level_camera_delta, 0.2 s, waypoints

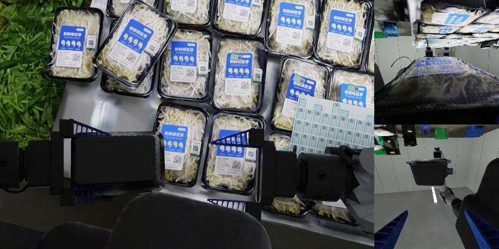R 50 856 63, -100 0 7, -7 0 -100, 103. L -154 891 85, 95 29 5, -6 0 100, 98. Camera 1122, 0 98 17, 100 0 0

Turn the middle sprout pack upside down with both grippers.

R513498498500500500501 L496504499500495500494
